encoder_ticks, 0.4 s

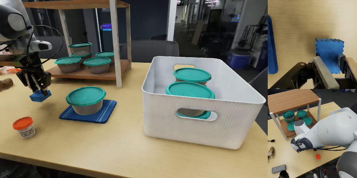R joints 23 2 18 -141 -3 143 17, 360 312 59, 0 -1 -100, -43 90 -1, 36. Camera 174 -316 338, 71 54 -46, 59 -80 -2
2305,2069,2254,440,2016,3680,2246,36

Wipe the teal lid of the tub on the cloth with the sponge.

2284,1921,2225,478,2077,3500,2174,0
